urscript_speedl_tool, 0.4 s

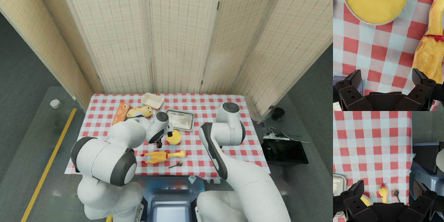R 272 902 393, 2 100 -4, -3 -3 -100, 85. L -73 1092 487, -15 99 2, 25 6 -97, 85. Camera 1198, 0 83 56, 100 0 0

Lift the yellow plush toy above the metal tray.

speedl(in_tool([0.000, 0.000, 0.000, 0.00, 0.00, 0.00]), a=5) # right
rq_move(0) # right
speedl(in_tool([-0.015, -0.117, -0.012, 0.26, 0.04, -0.13]), a=5) # left
rq_move(0) # left
